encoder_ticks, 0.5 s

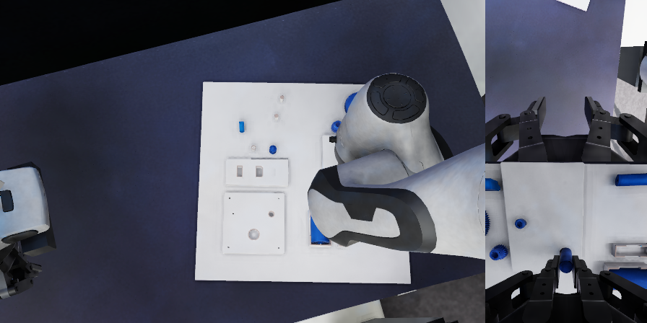R joints -12 -3 17 -164 2 162 66, 357 -225 74, 1 0 -100, -95 30 -1, 15. L joints -9 -40 9 -154 6 112 40, 326 256 304, -3 -1 -100, -100 -1 3, 44. Camera 166 19 990, 27 -8 -96, -28 -96 0
1910,2018,2236,182,2067,3888,2795,15,1951,1589,2151,300,2112,3319,2505,44

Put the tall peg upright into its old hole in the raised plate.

1906,2025,2235,188,2061,3888,2798,0,1951,1589,2151,300,2112,3319,2505,44
